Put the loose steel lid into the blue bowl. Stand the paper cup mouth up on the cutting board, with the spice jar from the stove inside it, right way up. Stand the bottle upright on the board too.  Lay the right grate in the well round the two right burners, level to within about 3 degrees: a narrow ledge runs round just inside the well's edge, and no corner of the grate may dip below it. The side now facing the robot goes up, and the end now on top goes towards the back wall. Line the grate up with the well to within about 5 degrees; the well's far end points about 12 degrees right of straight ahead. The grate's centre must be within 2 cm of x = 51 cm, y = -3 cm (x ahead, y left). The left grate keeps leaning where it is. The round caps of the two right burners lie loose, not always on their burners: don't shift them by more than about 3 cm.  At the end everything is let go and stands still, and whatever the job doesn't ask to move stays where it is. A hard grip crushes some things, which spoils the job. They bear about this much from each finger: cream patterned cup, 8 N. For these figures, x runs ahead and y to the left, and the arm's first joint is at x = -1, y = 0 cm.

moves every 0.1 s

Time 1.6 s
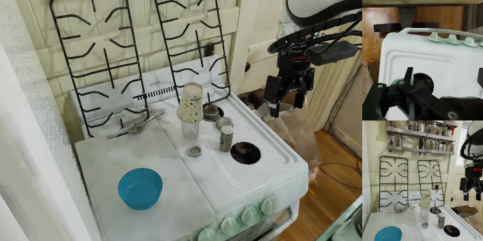C542 R565617381503596472416487447087e630521304

R488510502505503501470
R477519505511507502470
R473523504512508502473
R469528501514510502483
R466530501515511503492
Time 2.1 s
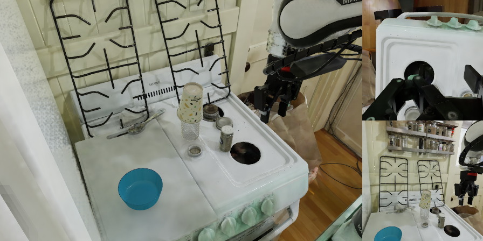C542 R557623383500599484413492451057e628521304

R470526501513510504500
R469527501514511504500
R468529503515512504500
R471526503513511504500
R470528503513511503500
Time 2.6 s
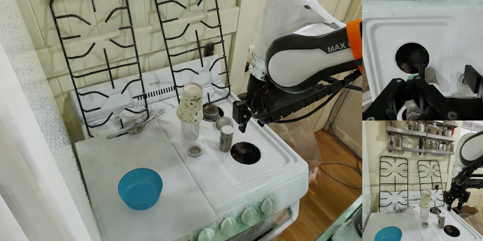C542 R545632385495600503408497460057e625520303

R468529505514511504500
R470527506514510503500
R471529508514510502500
R470530511514510502500
R468531513514511502500
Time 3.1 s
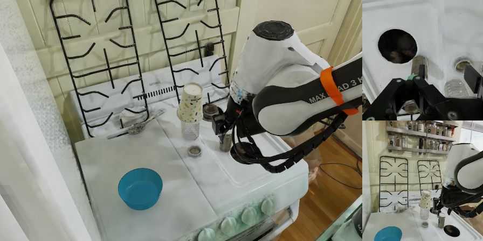C542 R532642387492597523405499470057e615519308

R465533513513510502500
R463533513511509503500
R461529513509508503500
R468522511506507504500
R469517511504506504500
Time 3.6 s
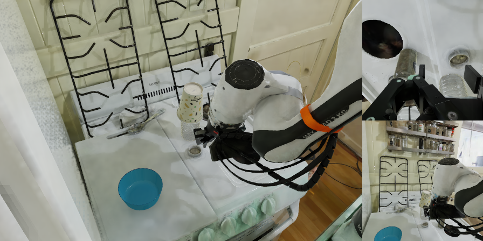C542 R522652391494592538402503479057e600519318

R472514510503505504500
R474512509503504504500
R477510508502504503500
R481509508501504502500
R484507507501504501500
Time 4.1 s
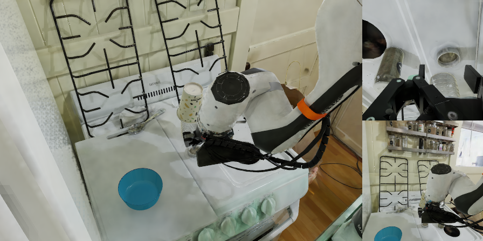C542 R515656393493590542402501481057e597519332

R486505506502504501500
R488505506502504501500
R489504505502503501500
R489504505503503500500
R492502504502502500500
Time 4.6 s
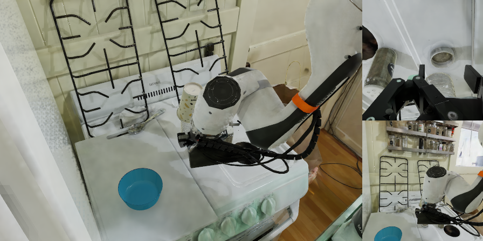C542 R511659394493590543401500484057e597521343

R494501503
R497500503
R499499504
R500499504502502500500
R500498504503502500500
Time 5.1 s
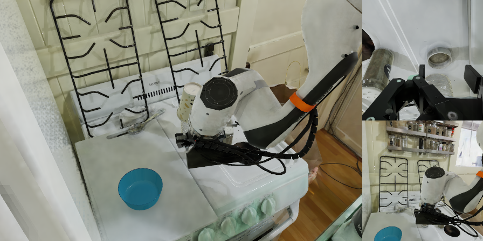C542 R510659395493590544401499485057e597522345

R500498503
R499499502
hold
hold
hold
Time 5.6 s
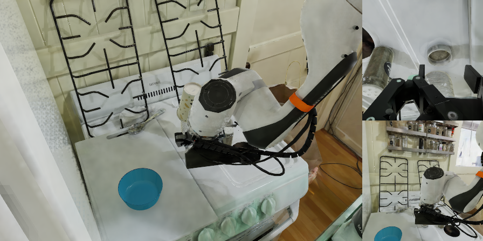C542 R510659395493589545401500486057e596522346

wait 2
R500510504
R500517508
R499523509
R498520506
R496518504
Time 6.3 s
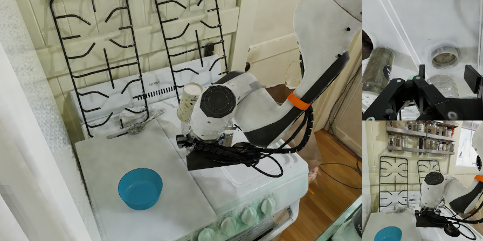C542 R511663398494588547401500486057e596524352

R496515503
R496513503
R497512503
R497511503
R498510502
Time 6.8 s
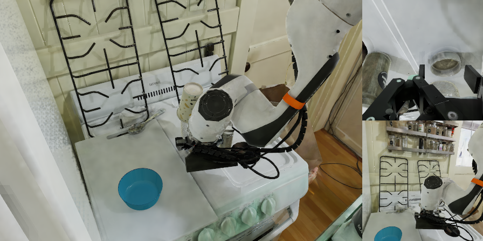C542 R510668400493589546401500486057e595528359

R498510502
R498508501
R499506500
R499503500
hold
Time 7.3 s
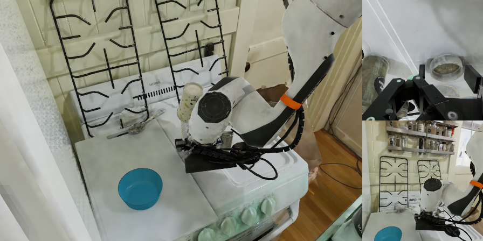C542 R510671401493589545401500486057e594529362

hold
hold
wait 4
R501500499499500500460
R500500499499500500460
R500500499499500500460
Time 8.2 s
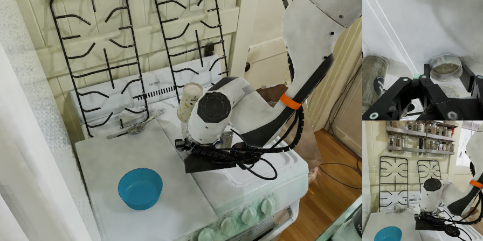C542 R510671401493589545401500486043e594529362

R500500499499500500460
R501500499499500500460
R500500499499500500460
R500500499499500500460
hold
hold
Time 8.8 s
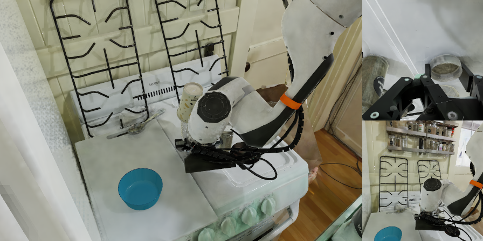C542 R510671401493589545401500486042e594529362

hold
hold
R498481488
R496463477
R494446468
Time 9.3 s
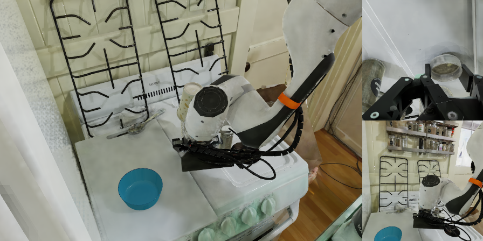C542 R507667397493591540401498488042e594528358

R496434465504499499490
R495442467505500498490
R494454471505501497490
R492468475504501497490
R485482475501502497490
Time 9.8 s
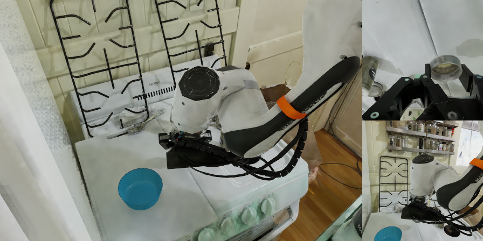C542 R499650383492592539401496489042e595520335

R479491475498504496490
R473496474496505496490
R466499472494507497490
R462501469492507498490
R461503470492507498490
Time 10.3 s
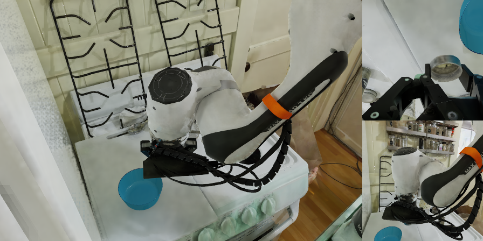C542 R490647373495593535400498492042e592522339

R461504472492508498490
R461505474492508497490
R463505476493508497490
R467514480494507497490
R471522482495507497490
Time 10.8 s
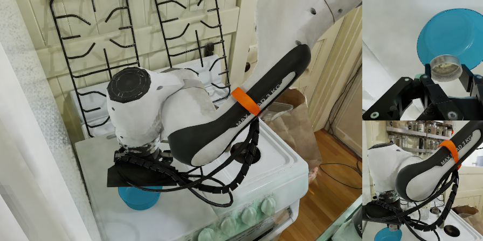C542 R476648361498597525400498498042e583528351

R481521490498506498490
R488526497500504498490
R494526503501503498490
R497526505502503498490
R498519505503503499490
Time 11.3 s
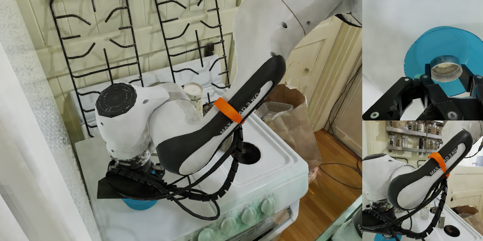C542 R472657357500598521400500501042e576535357

R497516504503503499490
R497514504503502500490
R497513504503502500490
R497513504503502500490
R496513504503502501490
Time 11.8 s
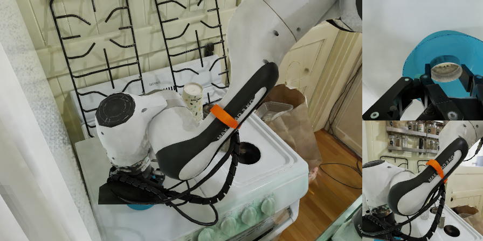C542 R472662357502598521400501502042e574537358

R496513504503502501490
R496513504502502501490
R496510504
R496507504
R496505504503501501490
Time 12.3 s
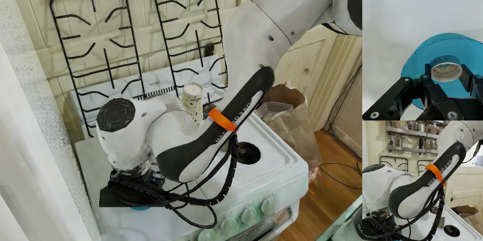C542 R472665358502598521400501502042e572538359

R496504503503501501490
R497503502
R499502501
hold
hold
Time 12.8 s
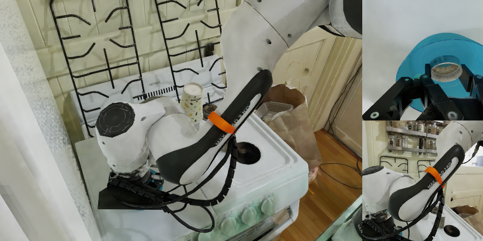C542 R471666358501597523400500503042e571539360

hold
hold
hold
R501499500500500500514
R501499500500500500510
R501499500500500500510
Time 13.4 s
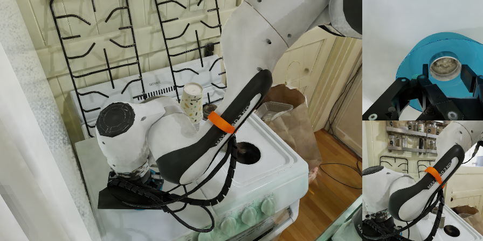C542 R471666358501597523400500503051e571539360

hold
hold
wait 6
R501476500
R501453500
R506433505504500499500
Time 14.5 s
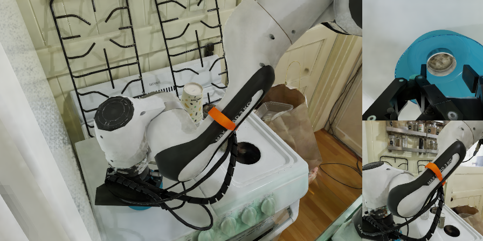C542 R470660358500597522400499504053e573537358

R513422511508500498500
R524431520516500497500
R533444526521500496500
R540463530525500495500
R543475532526501495500
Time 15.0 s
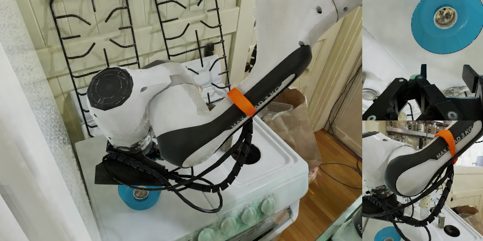C542 R476639366502591542400500505053e582527345

R541482535528502496500
R539484535528502497500
R537484535528502497500
R536483534528502498500
R536482533528502498500
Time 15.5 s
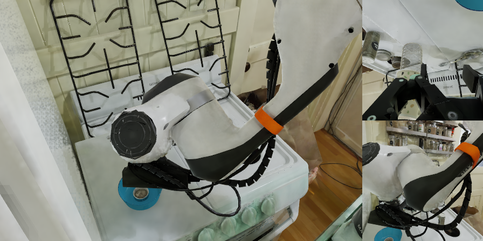C542 R488634379507571570400501508053e586523337

R535482532528502498500
R535481531528501498500
R532483529526501498500
R524487521519500499500
R520489518518500499500
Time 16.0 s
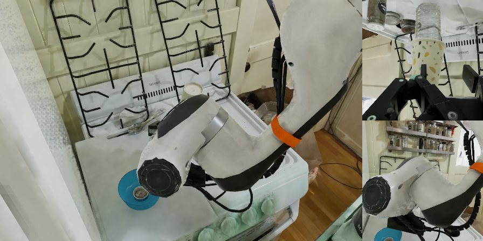C542 R499629390510546588401500511053e586523334

R517490517518500498500
R514492515517500498500
R510497512516500498500
R506502511515500497500
R504505510514500497500
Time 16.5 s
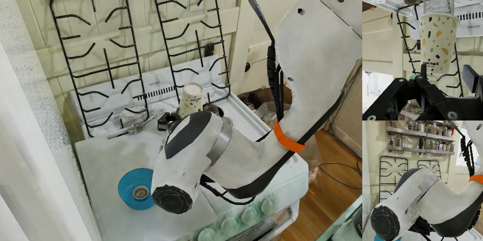C542 R505624396512525596401499512053e584524336

R502508507511499497500
R501509507511499497500
R500508507512499497500
R500507507513500497500
R499508506512500497500
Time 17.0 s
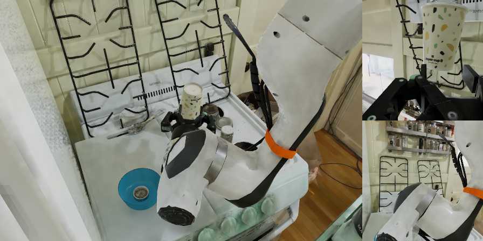C542 R506624400512508599401499512053e577528341

R497509503507500498500
R496509501503500498500
R495506500
R495504500
R495504500
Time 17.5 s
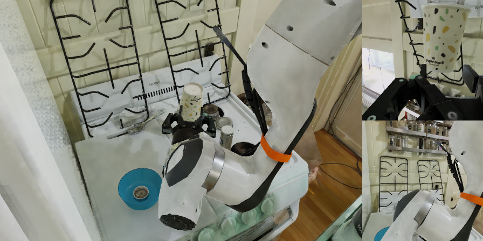C542 R506625400512504599401499512053e574530343

R496504500
R496505500
R497504500
R498503500
hold
